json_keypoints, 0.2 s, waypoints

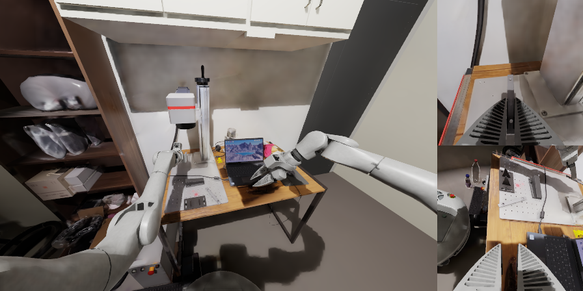R 523 -162 161, 19 55 -82, 93 17 33, 27. L 827 295 102, 82 6 -56, 5 -100 -3, 10. Base. Camera 44 24 656, 87 1 -50, 1 -100 0
{"right": {"points": [500.2, -228.2, 259.0, 500.8, -166.4, 153.5, 544.7, -158.5, 168.9]}, "left": {"points": [727.8, 287.7, 170.1, 827.4, 279.8, 101.9, 825.8, 309.7, 102.7]}, "base": [0.0, 0.0, 0.000]}

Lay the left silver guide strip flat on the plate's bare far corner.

{"right": {"points": [500.2, -228.2, 259.1, 500.6, -166.4, 153.5, 544.8, -158.5, 169.0]}, "left": {"points": [728.9, 290.7, 143.8, 828.4, 284.7, 75.8, 827.0, 311.5, 76.5]}, "base": [-0.1, -0.1, 0.000]}
